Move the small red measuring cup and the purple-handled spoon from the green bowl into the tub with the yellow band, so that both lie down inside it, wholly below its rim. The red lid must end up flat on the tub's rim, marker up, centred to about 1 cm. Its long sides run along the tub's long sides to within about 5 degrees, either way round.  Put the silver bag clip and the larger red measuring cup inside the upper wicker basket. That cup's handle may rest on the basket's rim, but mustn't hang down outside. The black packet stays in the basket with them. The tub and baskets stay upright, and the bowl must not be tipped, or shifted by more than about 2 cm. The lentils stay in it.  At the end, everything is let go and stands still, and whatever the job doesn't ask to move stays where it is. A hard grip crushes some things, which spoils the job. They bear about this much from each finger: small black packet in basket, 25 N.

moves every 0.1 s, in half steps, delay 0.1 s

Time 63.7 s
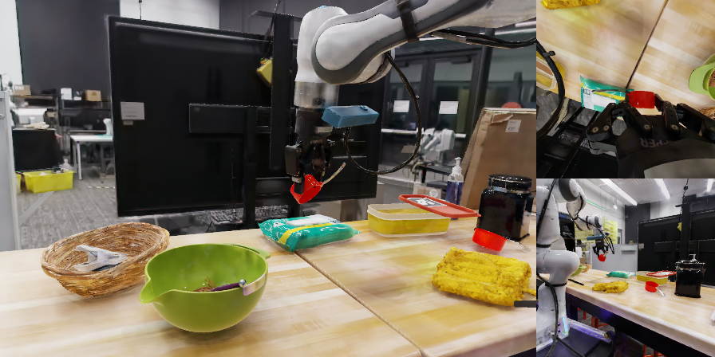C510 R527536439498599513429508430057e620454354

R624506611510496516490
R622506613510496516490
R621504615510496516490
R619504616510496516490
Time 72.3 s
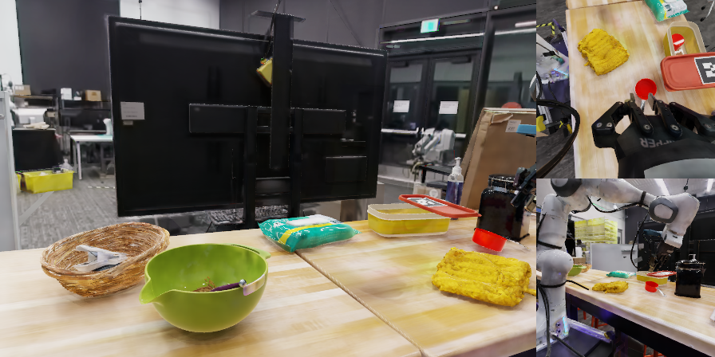C510 R661549462445583495487497599036e629458374

R500532498494524513500
R493516505497514508500
R491506507499508506500
R489502504499506504500
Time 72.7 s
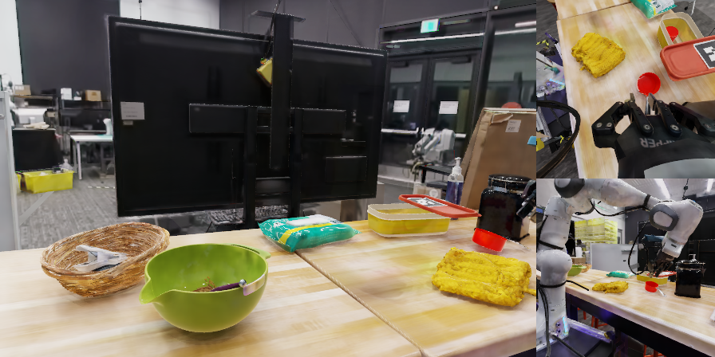C510 R663554461440580499498500600036e629460377

R491502505499506504500
R491500503499506504500
R491502503499506504500
R494502499
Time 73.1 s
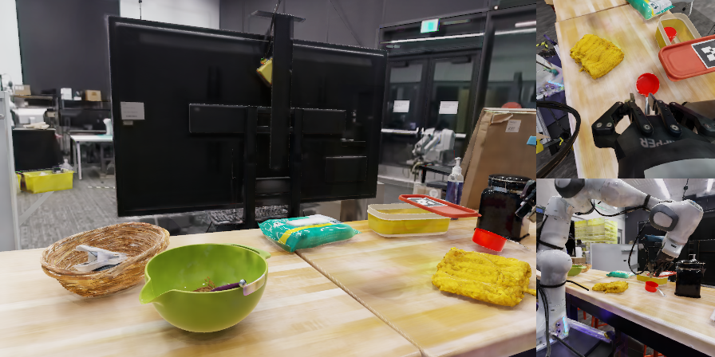C510 R663554462439579500500500600036e629460377

R496502499
R498502498
hold
hold
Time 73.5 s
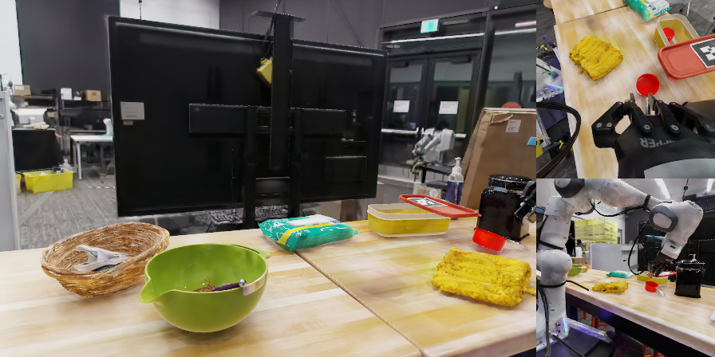C510 R662554462438579501502500600036e629460377

hold
hold
hold
hold
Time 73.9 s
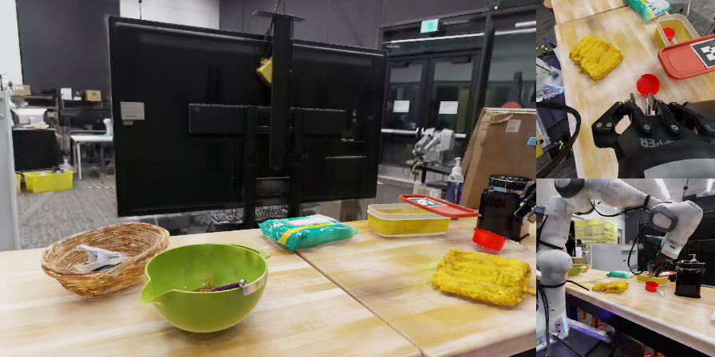C510 R662554462438579501501500600036e629460377

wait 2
R490512500500498500500
R480526501
R461550502502494500500
R449572504502494498500
R449578504502494498500
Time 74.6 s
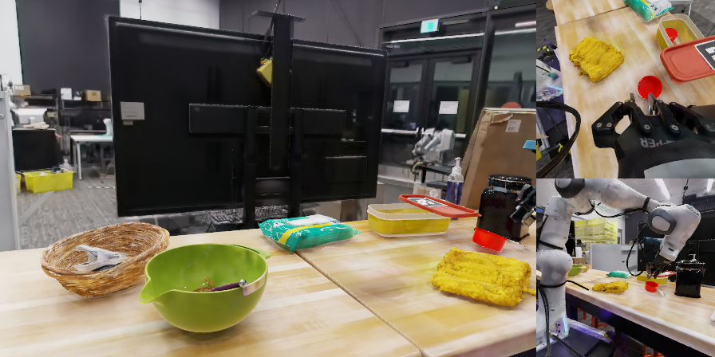C510 R657559461437578499500502600036e628460377

R453576503503494496500
R465560503505496497500
R477548504505496497500
R485534504506496499500
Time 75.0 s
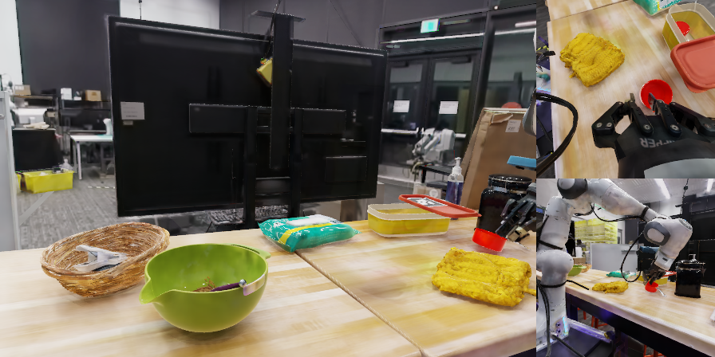C510 R651567461438578497499503600036e626460378

R491526505506496499500
R497520506507498497500
R501516506505498497500
R503512507505498497500
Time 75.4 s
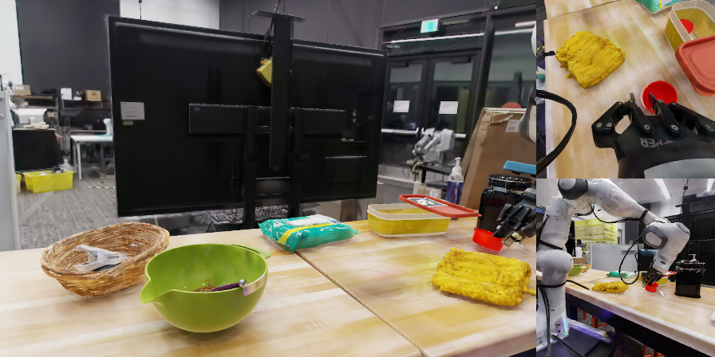C510 R649570461437578498499502600036e626460379

R503508507505496497500
R503508509505496497500
R503508509505496497500
R503508507504498499464
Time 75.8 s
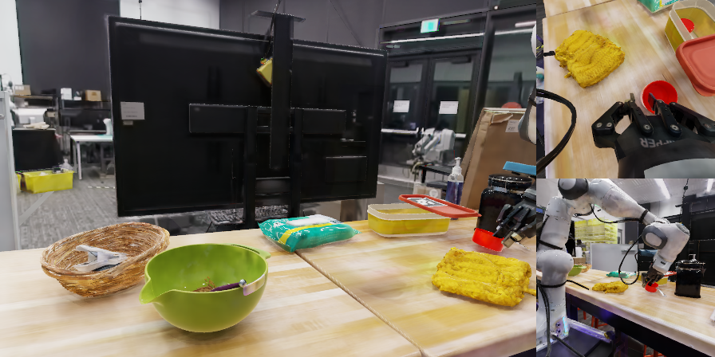C510 R649570461438578498499501600036e626460379

R502506502502498498464
R504506501502500500467
R504502499500500500477
R504500499500500500487
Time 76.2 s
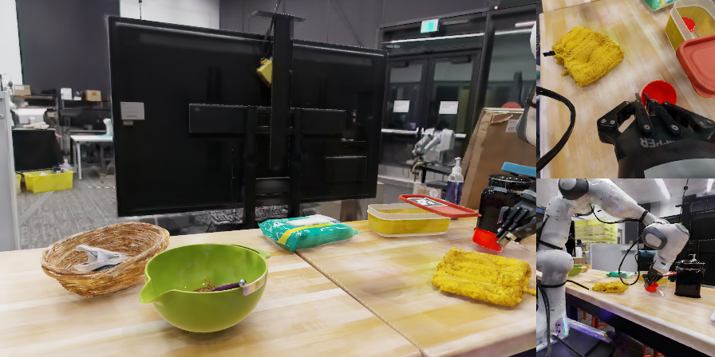C510 R649571462438579499498500600009e626460379

R502500498500500500494
R502500498500500500494
R500500498500500500494
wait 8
R499486494
R498470489
R490428474
